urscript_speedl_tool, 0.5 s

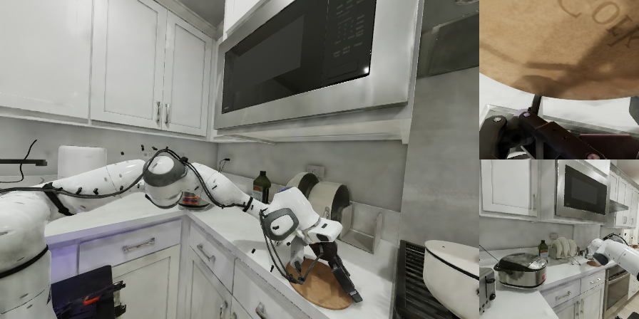R 364 375 437, 59 78 -23, 33 3 94, 87. Camera 381, 0 3 100, 100 -7 0

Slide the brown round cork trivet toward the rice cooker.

speedl(in_tool([0.103, -0.019, -0.070, 0.15, 0.43, 0.29]), a=5)
rq_move(0)
